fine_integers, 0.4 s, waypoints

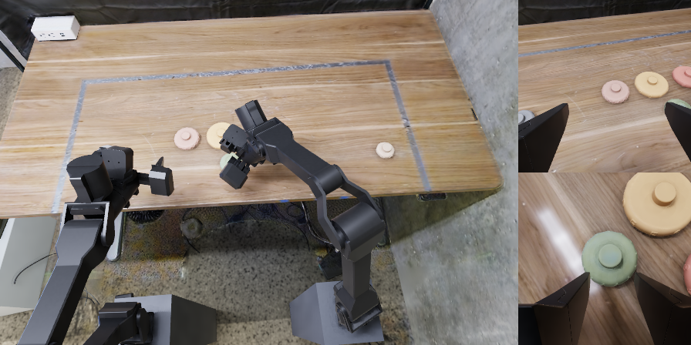R 401 -6 62, 28 41 -87, 82 -57 0, 37. L 347 206 198, 85 -20 -48, -22 -97 0, 81. Camera -13 -38 848, 43 -2 -90, -7 -100 -1
40144,-638,6156,-25053,-13135,-6637,3714,34699,20627,19778,25923,-2890,15295,8063

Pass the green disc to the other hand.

41525,1459,3632,-24868,-13422,-6568,3703,34703,20620,19764,25923,-2892,15292,8048
